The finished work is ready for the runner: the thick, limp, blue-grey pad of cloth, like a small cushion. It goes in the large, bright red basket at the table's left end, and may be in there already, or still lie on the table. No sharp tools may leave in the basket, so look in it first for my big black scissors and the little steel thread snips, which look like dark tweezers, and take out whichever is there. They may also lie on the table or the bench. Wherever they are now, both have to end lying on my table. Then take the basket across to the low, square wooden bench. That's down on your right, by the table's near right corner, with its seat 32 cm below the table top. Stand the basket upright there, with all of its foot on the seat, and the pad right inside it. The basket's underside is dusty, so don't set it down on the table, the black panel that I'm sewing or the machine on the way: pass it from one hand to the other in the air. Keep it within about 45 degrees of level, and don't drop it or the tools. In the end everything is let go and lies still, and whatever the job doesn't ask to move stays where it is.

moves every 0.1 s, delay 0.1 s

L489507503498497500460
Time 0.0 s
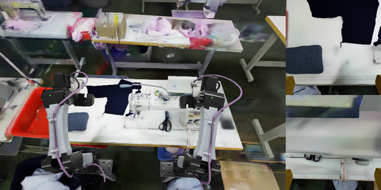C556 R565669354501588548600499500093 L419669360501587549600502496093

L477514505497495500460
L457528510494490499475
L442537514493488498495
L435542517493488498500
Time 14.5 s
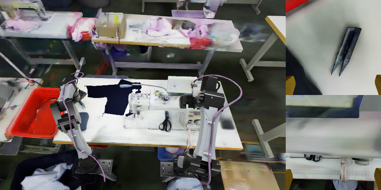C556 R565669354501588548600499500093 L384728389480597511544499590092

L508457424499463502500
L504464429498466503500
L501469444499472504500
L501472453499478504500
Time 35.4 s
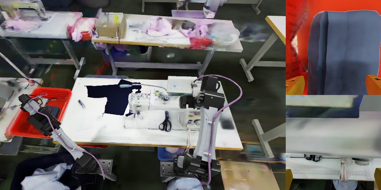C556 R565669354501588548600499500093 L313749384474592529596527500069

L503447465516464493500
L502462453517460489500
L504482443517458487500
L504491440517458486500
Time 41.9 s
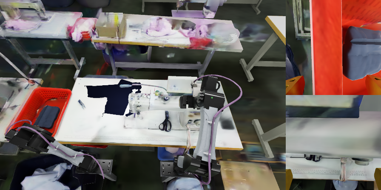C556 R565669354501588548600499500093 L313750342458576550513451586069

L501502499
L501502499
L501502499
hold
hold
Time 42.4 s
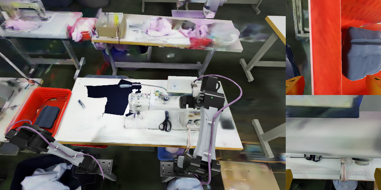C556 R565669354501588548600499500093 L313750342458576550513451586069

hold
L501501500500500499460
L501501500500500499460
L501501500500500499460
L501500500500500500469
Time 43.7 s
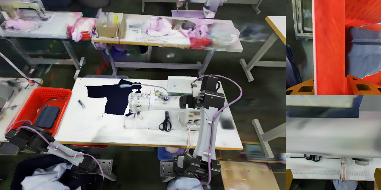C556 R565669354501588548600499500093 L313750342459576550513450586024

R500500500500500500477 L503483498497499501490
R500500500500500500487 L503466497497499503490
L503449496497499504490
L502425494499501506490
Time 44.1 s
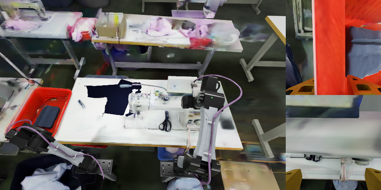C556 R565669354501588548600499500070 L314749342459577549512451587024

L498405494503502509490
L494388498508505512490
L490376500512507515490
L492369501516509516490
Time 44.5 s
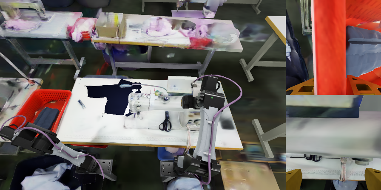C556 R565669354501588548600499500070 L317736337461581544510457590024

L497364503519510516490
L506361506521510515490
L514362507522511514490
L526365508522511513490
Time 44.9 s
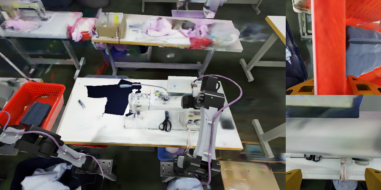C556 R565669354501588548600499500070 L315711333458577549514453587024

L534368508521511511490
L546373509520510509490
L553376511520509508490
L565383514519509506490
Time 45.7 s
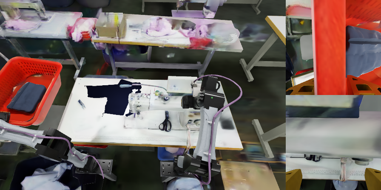C556 R565669354501588548600499500070 L335664332460569560519442579024

L598429531515509494490
L600438528514509494490
L599443525514509494490
R500489503504502503500 L598448521514510495490
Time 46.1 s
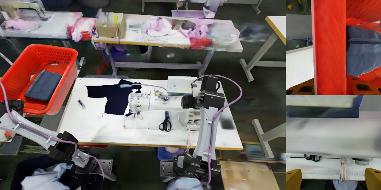C556 R565669354501588548600499500070 L360652341473571565520438576024

R501477506509505507500 L596450518514512496490
R501453509517508513500 L594452514516515497490
R500435511524511518500 L593452511518518498490
R497423508528510522500 L592453506520522499490
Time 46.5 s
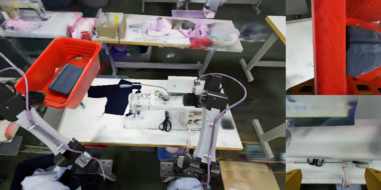C556 R567661355500582557600504495070 L387646348489572569525435572024

R494422505528508524500 L592452504522526500490
R491421499528505524500 L586452499524529501490
R488421496528503523500 L582453497525532501490
R484423489527500522500 L575456494526533501490
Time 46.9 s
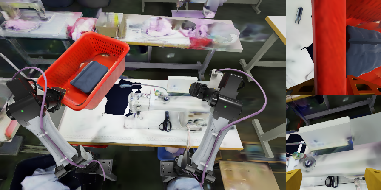C556 R568636355496560580596523488070 L411641349508568573541431559024

R481423485527497520500 L571458493525534502490
R480431483524495517500 L565462491526536504490
R479440483521493514500 L561463491526537505490
R481455487516493511500 L554465491527537507490
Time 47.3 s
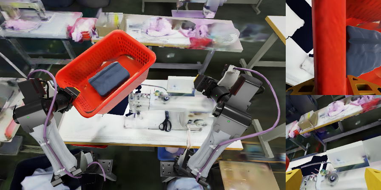C556 R564613349490535593592540495070 L428638346528562574557428539024

R484466490512493509500 L550465491528536508490
R489478496508494506500 L545468492528534508490
R494486500506496504500 L540469492528532507490
R497491502504497502500 L534470492527528506490
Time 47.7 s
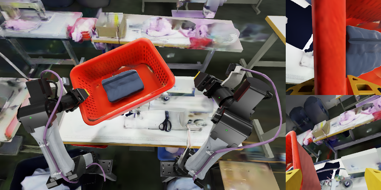C556 R559604345485524596589546503070 L439637345544558569571431513024

R499493503503498501500 L529470493525525505490
R499492502504498500500 L526471493523522502490
R499492502504498500500 L525472493520519500490
R500493502503499499500 L523473493517516497490
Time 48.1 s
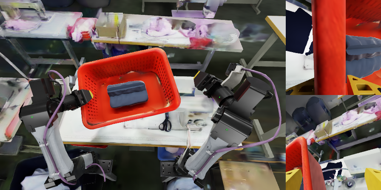C556 R559604345483523596588548504070 L442636345549556566579439494024

R500496501 L521474493515513495490
R500498500 L518475493513510493490
L518475493512509492490
L518475493511509491490
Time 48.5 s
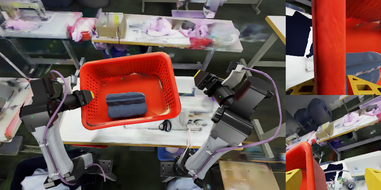C556 R559603346482521596588548506070 L443636345551555566580442487024

L518475493511509491490
L517477492510508491490
L516480491508507492490
L513485492505506493490
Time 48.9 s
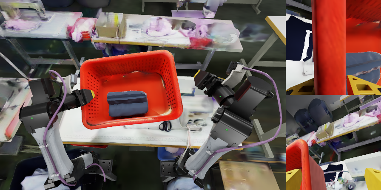C556 R559602346482520596588547506070 L445633345554550567579441480024

L510492496502504494490
L506497500499503496490
L502500501
L500502501
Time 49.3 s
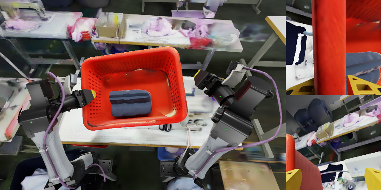C556 R559602346482520596588547506070 L448629343560544567575439474024

L499502501
L499502501
L499502501
hold
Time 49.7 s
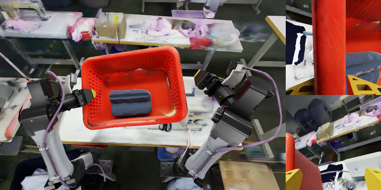C556 R559602346482520596588547506070 L448630344560544567574438475024

L500500497
L500500496
L500500497
L500501498
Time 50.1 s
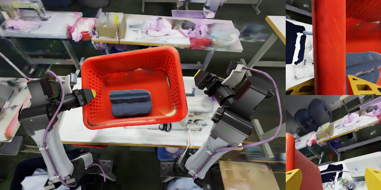C556 R559602346482520596588547506070 L448629344560544566574437475024

hold
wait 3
L496505501501499505490
L493510503501498509490
R496505499498498500500 L490514504501498513490
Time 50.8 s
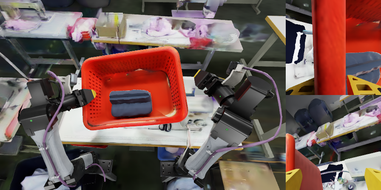C556 R559602346482520596588547506070 L448630344560545566574438475024

R491509497497495499500 L488517504501497516490
R482518495494491497500 L490515503500498512490
R474525493492487496500 L492513503499498509490
R463535489488481494500 L495509502499498505490
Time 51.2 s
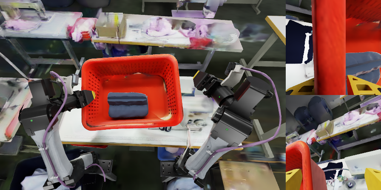C556 R557604345479523595588547508070 L446632344554550568581447474024

R457540485486479493500 L496507502499499503490
R455544485485478491500 L497506502
R456548487484479491500 L497506502
R462547499483484490500 L498505501
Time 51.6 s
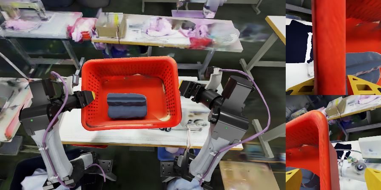C556 R542615343458537583586545523070 L445633344553552567582449475024

R467545511484488490500 L498503501
R478537518487494491500
R487531524488499493500
R496518520494502495500
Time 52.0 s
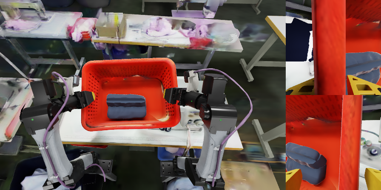C556 R530628344448553567584543532070 L445635344552553567583449476024

R499510514497503497500
R501503506 L500499502
R500500504 L500499502
R499499504 L500498502
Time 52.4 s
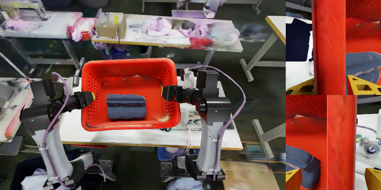C556 R529631348451558565586542528070 L445635344552553567583449476024

R499499504 L500498501
R499499503 L500498501
R499499502 L500498501
L500498501
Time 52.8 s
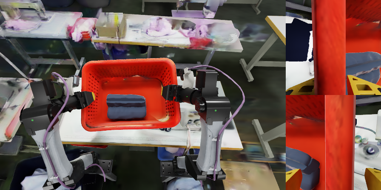C556 R529632349451558565587542528070 L445635344552553567583449476024

R499498499
R500498498
R500499498
R500499498
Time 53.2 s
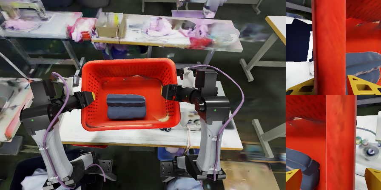C556 R529631349451558566587541528070 L445635344552553567583450476024

hold
hold
hold
R500500499500499500460
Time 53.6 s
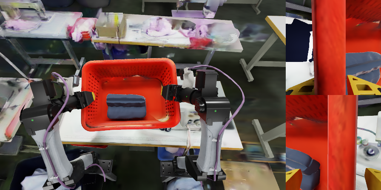C556 R529631349451557566587541528070 L445635344552553567583450476024

R500500499500499500460
R500500499500499500460
R500500499500500500469
R497500498500498501476
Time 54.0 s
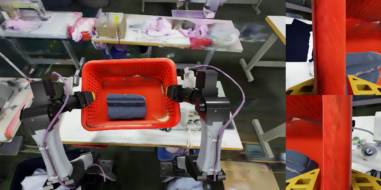C556 R530631349453558567587540527024 L445634345552553567583450476024

R497500498500498501476
R497500498500498501476
R497500498
R497500498
R498500498
R498500498
R498500498
R498500498
R498500498
R498500499
R498500499
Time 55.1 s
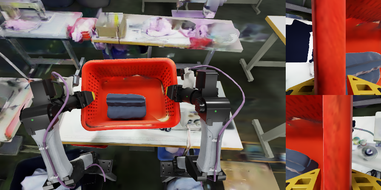C556 R530631349453558567587541527024 L445634345552553568583450475024

R498500499
R498500499
R498500499
R498500499
R498500499
R498500499
R498500499
R498500499
R498500499
R498500499
R498500499
L501501500500500500540
L501501500500500500540
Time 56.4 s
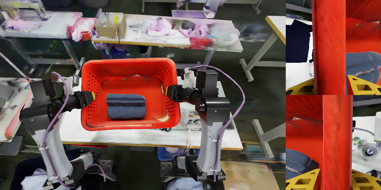C556 R530631349452557566587541527024 L445634345552552568583449475028

L499502500500499501540
R500496504501502502490 L492508501499496506514
R501494506502503502490 L490509502499496507508
R502495506502504502490 L490510503499496508500
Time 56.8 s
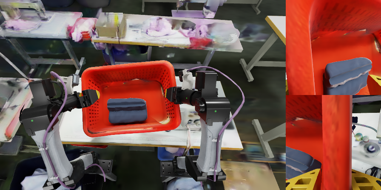C556 R529633347450559563586540530024 L447632344557548567578444473074

R502495507502504502490 L490510503498496507500
R503495507502504502490 L491510503498496507500
R503494506502504501490 L491509503498496506500
R503494506502504501490 L493508502498497504500
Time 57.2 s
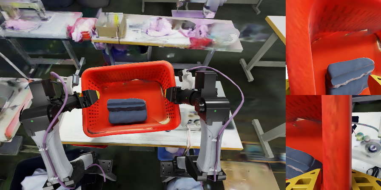C556 R528633347449559563586542530024 L446632344555549568581447473075

R504495505502503500490 L495506501498498503500
R504496505502503500490 L492498495502495501500
R504497504502502499490 L489490488506492500500
R503497503 L482483483511488500500
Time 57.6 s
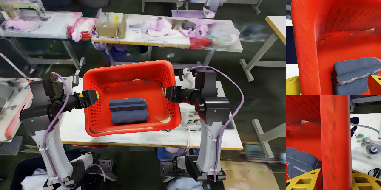C556 R528632348450558564586542529023 L444633345550551570584451476075

R502497502 L480478481514487500500
R500496499 L475481492512490500500
R498494496 L472485502510495500500
R497495496502498501490 L464492517506499500500
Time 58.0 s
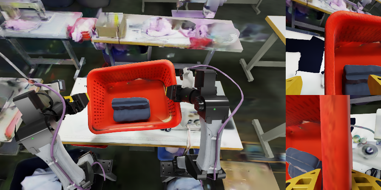C556 R530633349452560565587541527023 L433627340531541586590459487075

R498495496 L456498529503502500500
R498497496 L462500530501504499500
R498498497 L468499525502503499500
R498498497 L485495513503503500500
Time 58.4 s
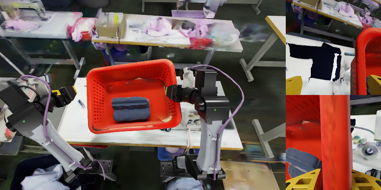C556 R530632349452559565587541527023 L418628349527542587591460491075

R498498497 L498491504505503500500
R498499497 L504489500505503500500
R499499498 L504490500504503499500
R500499498 L504491499503502498500
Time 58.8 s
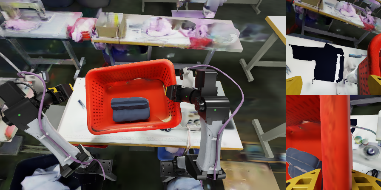C556 R529632349451558565587541529023 L414629352527542587592462490075

L504492499503502498500
L502495500502502497500
L501499501500501497500
hold
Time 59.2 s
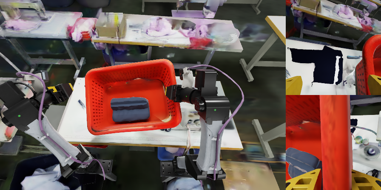C556 R529632349451558565586541529023 L415626351529539588592462487075

hold
hold
L501502499
L501502499
hold
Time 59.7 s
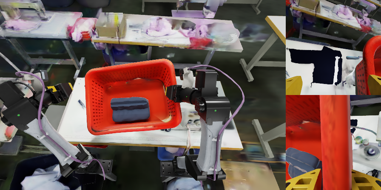C556 R529631348451558565586541529023 L415626352529538588591462486075

hold
hold
hold
hold
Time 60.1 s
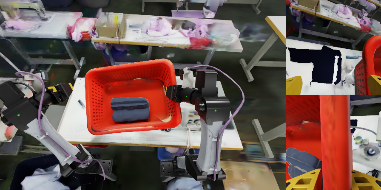C556 R529631348451558565586541529023 L415626352529539587591461487075

R506500494498505503490
R512499488496510507490
R523498479494519513490
R528500473491526519490
R530504473489531523490
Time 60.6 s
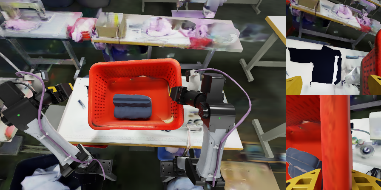C556 R535628344456554572587545520023 L415626351529539587591461487075

R530505478488532525490
R531506486488533526490
R533507492489534526490
R536507496491535525490
